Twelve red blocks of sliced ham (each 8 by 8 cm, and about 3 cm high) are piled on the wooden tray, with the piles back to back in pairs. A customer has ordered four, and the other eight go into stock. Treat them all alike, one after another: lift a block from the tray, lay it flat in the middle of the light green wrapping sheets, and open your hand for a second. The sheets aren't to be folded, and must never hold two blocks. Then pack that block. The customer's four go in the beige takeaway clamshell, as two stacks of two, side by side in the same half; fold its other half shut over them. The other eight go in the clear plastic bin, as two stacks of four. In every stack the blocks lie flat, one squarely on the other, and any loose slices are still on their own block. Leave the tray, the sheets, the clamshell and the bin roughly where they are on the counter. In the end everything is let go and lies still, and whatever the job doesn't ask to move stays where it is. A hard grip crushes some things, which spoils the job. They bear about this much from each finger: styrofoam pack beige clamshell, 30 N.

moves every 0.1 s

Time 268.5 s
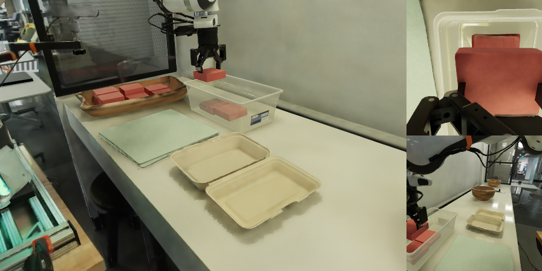C527 R505573507501600499582500557078e446474407

R510498510502497502490
R510498509501497502490
R510498509501497502490
R508497508501497502490
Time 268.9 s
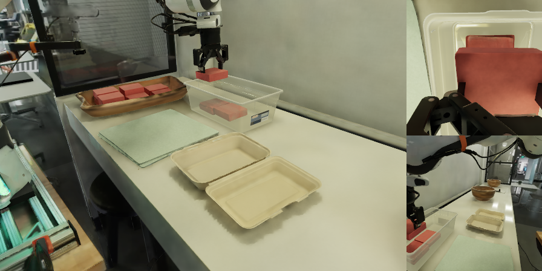C527 R507573509501600498582500557078e446476409

R506497507502497501490
R504496504502498501490
R503496502502498501490
R503495502502498502490
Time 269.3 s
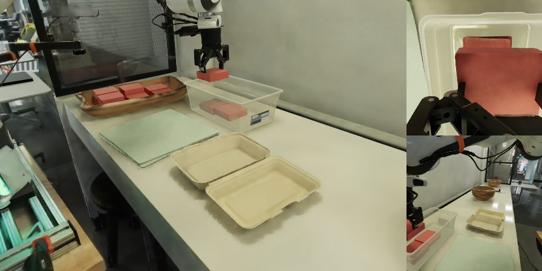C527 R507574510501600499582500557078e446478410

R503495502502498502490
R502496502501498502490
R499498501
R497499501
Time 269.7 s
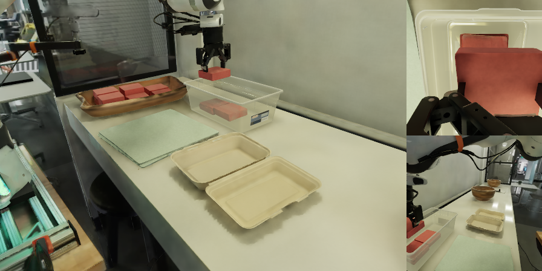C527 R509573509501600499581500559078e446478410

R495500502
R495499502
R496499502
R498499501
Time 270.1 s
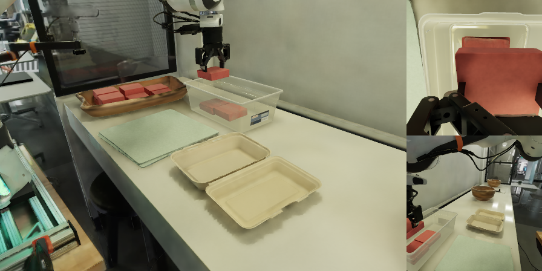C527 R508573510500600499581501559078e447479410

hold
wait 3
R500511499
R500521498
R500532498
